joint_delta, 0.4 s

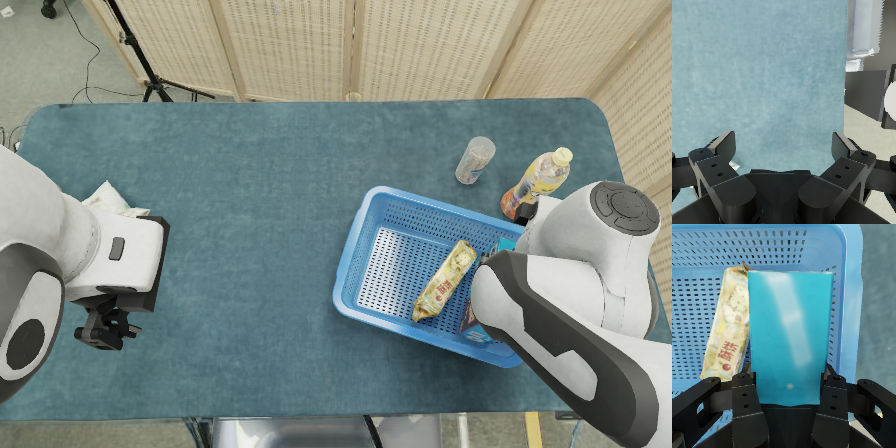R joints -1 -5 -3 -151 -1 145 -33, 423 -283 143, -1 0 -100, -27 -96 1, 44. L joints 0 -41 1 -153 0 111 44, 329 258 317, 0 -1 -100, -100 -3 0, 85. Camera 225 7 860, 38 1 -93, 7 -100 2

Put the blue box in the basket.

R501527499496506534494484
